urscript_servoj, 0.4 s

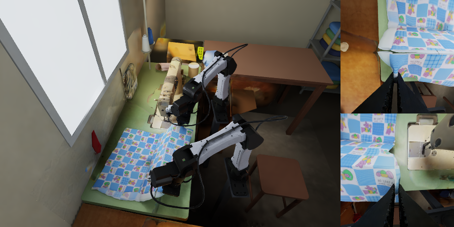R joints 43 99 81 -64 12 52, 276 -22 136, 23 -7 -97, -20 -98 2, 9. L joints 22 99 82 -61 8 30, 344 344 144, 24 -6 -97, -17 -98 1, 9. Camera 337 680 964, -1 -68 -73, -100 1 0
servoj([0.7418, 1.7320, 1.4105, -1.1173, 0.2064, 0.9139]) # right
rq_move(232) # right
servoj([0.3827, 1.7255, 1.4232, -1.0572, 0.1394, 0.5302]) # left
rq_move(232) # left

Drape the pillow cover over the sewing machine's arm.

servoj([0.7381, 1.7195, 1.4235, -1.1033, 0.2034, 0.9015]) # right
rq_move(255) # right
servoj([0.3843, 1.7171, 1.4423, -1.0593, 0.1478, 0.5212]) # left
rq_move(255) # left
